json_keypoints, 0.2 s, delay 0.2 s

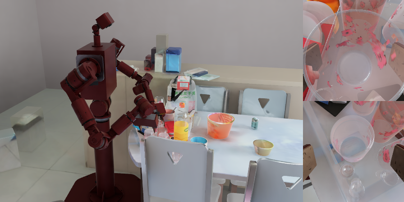R 336 -212 123, 9 55 -83, 99 -17 -1, 74. L 385 -63 84, 34 -60 -72, -87 -50 0, 67. Camera 530 -1837 897, -10 93 -34, 99 11 0
{"right": {"points": [325.1, -277.9, 222.5, 289.2, -204.2, 123.0, 381.9, -220.0, 122.4]}, "left": {"points": [344.4, 8.9, 170.7, 347.7, -84.7, 84.0, 423.0, -41.6, 83.8]}}

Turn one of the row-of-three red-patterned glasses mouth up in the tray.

{"left": {"points": [344.6, 9.8, 167.7, 363.4, -74.7, 80.8, 407.8, -49.2, 80.7]}}
